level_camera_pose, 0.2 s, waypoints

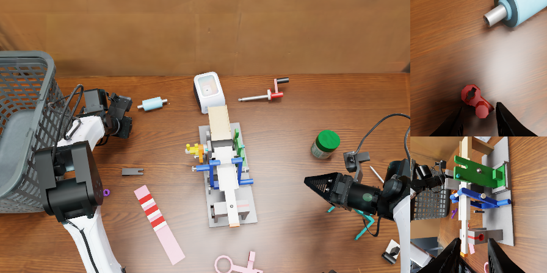R 252 666 233, -76 46 46, 54 84 3, 27. L -284 840 502, 11 87 49, 97 1 -24, 30. Camera 866, -1 88 48, 100 1 0
R563667308424546546554584503027 L429710376511587549597501476030

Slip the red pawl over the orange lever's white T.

R563667308424546546553584504027 L429710376511587549597501476006
